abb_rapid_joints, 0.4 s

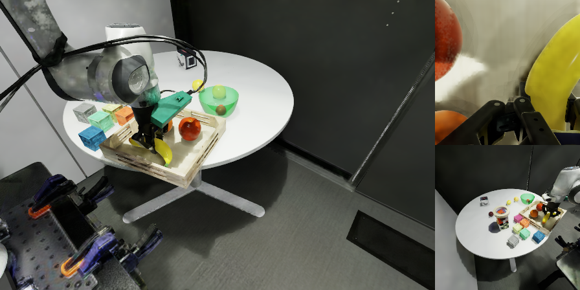R joints -15 27 16 -141 -30 166 -73, 458 51 28, 0 0 -100, -98 -21 0, 33. Camera 205 -412 490, 56 48 -68, 64 -77 -1
MoveAbsJ [-14.5,27.5,15.6,-140.6,-29.8,166.3,-73.1], vmax, fine, tool0;
g_MoveTo 33.1;

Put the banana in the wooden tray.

MoveAbsJ [-13.4,28.8,14.5,-139.4,-30.7,166.7,-72.5], vmax, fine, tool0;
g_MoveTo 0.0;
